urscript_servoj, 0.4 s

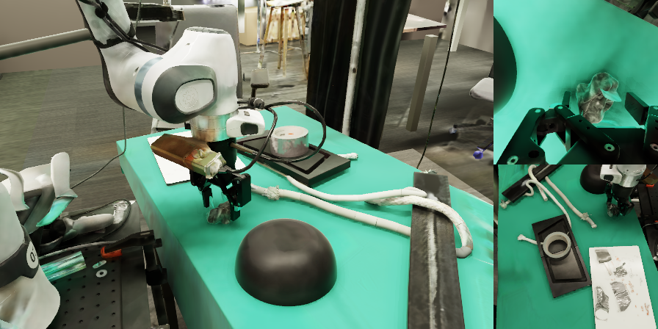R joints -4 4 24 -158 -12 161 -5, 362 137 22, 2 -6 -100, -58 81 -6, 67. Camera 260 -487 493, 21 84 -50, 97 -24 0
servoj([-0.0693, 0.0686, 0.4184, -2.7646, -0.2029, 2.8179, -0.0897])
rq_move(43)

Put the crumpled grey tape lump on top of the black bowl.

servoj([-0.0698, 0.0608, 0.4210, -2.7715, -0.1953, 2.8191, -0.0948])
rq_move(232)
